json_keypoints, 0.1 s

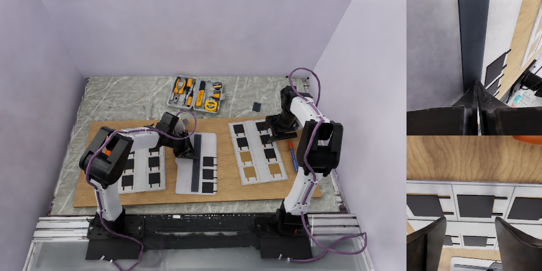R 370 -302 55, 5 -1 -100, -99 -14 -5, 60. L 280 17 33, 8 -71 -70, 4 -70 72, 0. Camera -164 10 964, 50 -2 -86, -1 -100 2
{"right": {"points": [364.7, -300.7, 174.7, 410.1, -296.4, 56.7, 330.8, -307.3, 53.0]}, "left": {"points": [270.6, 102.2, 116.5, 280.6, 9.9, 39.9, 279.9, 23.9, 25.6]}}

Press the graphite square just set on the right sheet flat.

{"right": {"points": [366.0, -300.4, 174.0, 411.4, -296.0, 55.9, 331.2, -307.0, 52.4]}, "left": {"points": [269.6, 103.0, 112.1, 279.1, 13.6, 31.9, 277.8, 28.1, 18.2]}}
